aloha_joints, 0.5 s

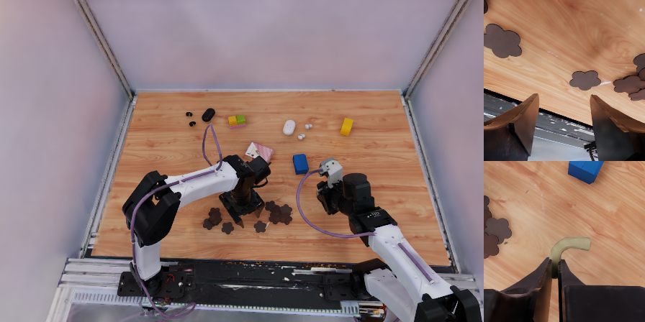R joints 15 52 24 -10 -13 -11, 253 -206 93, 68 42 -61, 54 -84 2, 9. L joints -50 111 79 -60 0 -84, 195 19 53, -2 1 -100, 57 -82 -2, 52. Camera -144 -19 973, 51 6 -86, 2 -100 -5
[-0.866, 1.930, 1.381, -1.040, 0.001, -1.473, 0.57, 0.269, 0.915, 0.424, -0.180, -0.233, -0.193, 0.10]

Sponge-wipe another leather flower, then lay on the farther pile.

[-0.939, 1.973, 1.416, -0.995, 0.003, -1.668, 0.57, 0.269, 0.915, 0.424, -0.180, -0.233, -0.193, 0.00]
